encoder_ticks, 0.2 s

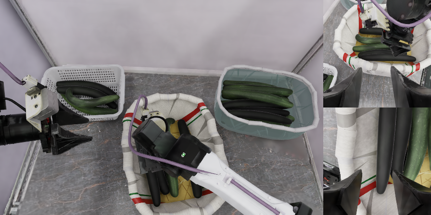R joints 53 108 110 -63 5 37, 257 49 215, 35 33 -88, 30 -93 -23, 48. L joints 6 88 119 -89 68 56, 280 191 414, 30 -90 -31, -95 -32 2, 44. Camera 70 20 888, 49 -1 -87, 0 -100 1
2647,3281,3299,1329,2110,2469,48,2121,3054,3398,1034,2821,2691,44

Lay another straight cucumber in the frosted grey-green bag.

2650,3300,3286,1324,2125,2477,48,2121,3054,3398,1034,2821,2691,44
